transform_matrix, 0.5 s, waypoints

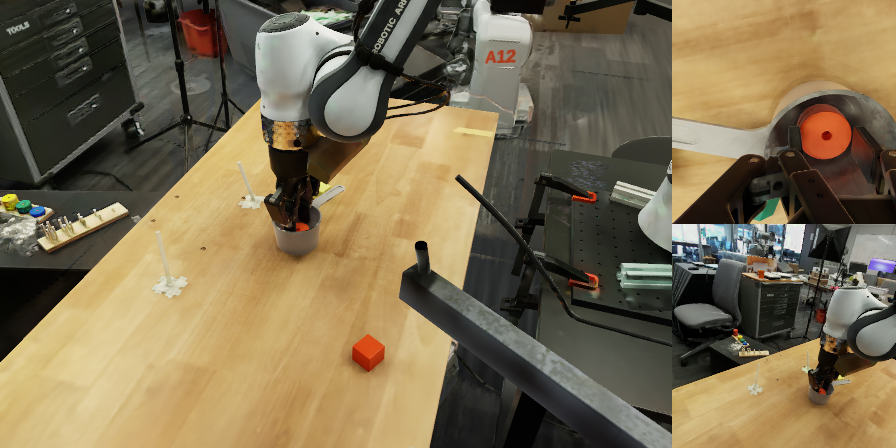R 603 134 47, -1 0 -100, 16 99 0, 41. Camera 280 808 639, 27 -73 -62, -94 -35 0
matrix: -0.986 0.165 -0.007 0.603 0.165 0.986 0.002 0.134 0.007 0.001 -1.000 0.047; gripper: 0.041

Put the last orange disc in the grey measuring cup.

matrix: -0.986 0.164 -0.006 0.606 0.164 0.986 0.003 0.114 0.006 0.002 -1.000 0.098
